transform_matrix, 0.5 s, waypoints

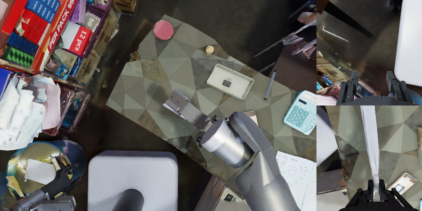R 407 -296 828, 4 2 -100, 78 -63 2, 9. L 231 144 640, 34 -48 -81, -94 -11 -33, 49. Camera 453 -200 1504, 3 5 -100, 0 -100 -5
right matrix: 0.628 0.777 0.042 0.407 0.777 -0.629 0.017 -0.296 0.040 0.022 -0.999 0.828; gripper: 0.009
left matrix: -0.072 -0.937 0.341 0.231 -0.872 -0.107 -0.478 0.144 0.485 -0.332 -0.809 0.640; gripper: 0.049

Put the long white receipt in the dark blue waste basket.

right matrix: 0.423 0.906 0.027 0.412 0.904 -0.424 0.054 -0.286 0.061 0.001 -0.998 0.834; gripper: 0.000
left matrix: -0.023 -0.931 0.363 0.255 -0.779 -0.211 -0.590 0.098 0.626 -0.297 -0.721 0.674; gripper: 0.050
